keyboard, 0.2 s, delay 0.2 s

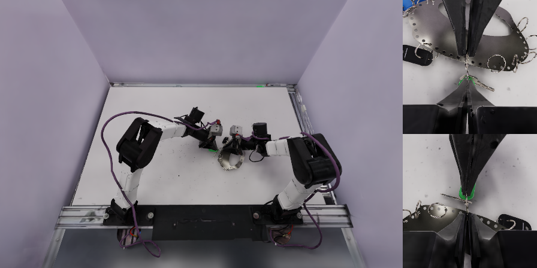R 117 809 408, -92 36 15, 17 1 99, 2. L 73 816 415, 84 48 -23, -18 -15 -97, 2. Camera 854, 0 86 52, 100 0 0

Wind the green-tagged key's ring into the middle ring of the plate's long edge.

R> x2 L> a2 f2 w2 x2
